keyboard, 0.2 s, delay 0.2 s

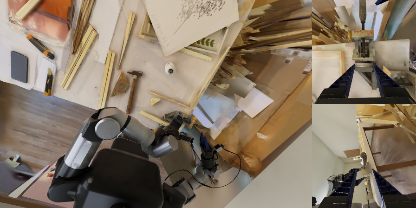R 317 732 -558, -18 12 98, -5 99 -13, 47. L 139 727 -431, 42 91 -6, -40 12 -91, 59. Camera 769, 1 91 -41, 100 -1 0

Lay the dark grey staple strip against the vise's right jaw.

L> f2 k2 j1 x11
